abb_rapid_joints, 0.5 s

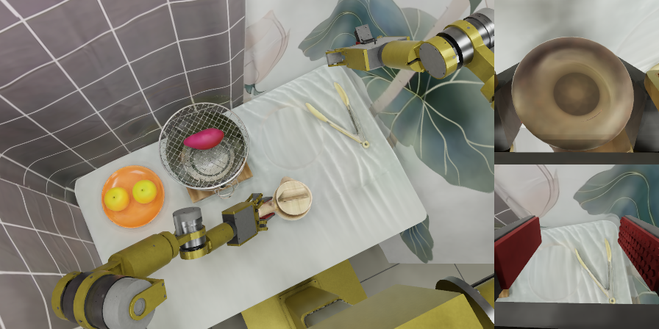R joints -104 -98 -88 90 0 43 13, 607 -263 424, 55 -6 -84, -12 -99 0, 62. L joints -33 97 -130 103 -91 3 0, 385 20 85, 13 -64 -76, 90 -24 36, 41. Camera 267 141 1246, 22 -10 -97, -42 -91 0
T_ROB_R: MoveAbsJ [-104.0,-98.3,-87.8,89.5,0.1,43.4,13.2], vmax, fine, tool0;
T_ROB_R: g_MoveTo 62.0;
T_ROB_L: MoveAbsJ [-33.5,96.6,-130.2,103.4,-90.9,3.4,-0.4], vmax, fine, tool0;
T_ROB_L: g_MoveTo 40.9;

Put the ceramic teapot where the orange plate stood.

T_ROB_R: MoveAbsJ [-103.8,-98.5,-87.7,89.4,0.1,43.4,13.2], vmax, fine, tool0;
T_ROB_R: g_MoveTo 64.0;
T_ROB_L: MoveAbsJ [-20.6,102.3,-146.1,81.7,-89.8,-19.9,-0.9], vmax, fine, tool0;
T_ROB_L: g_MoveTo 0.0;
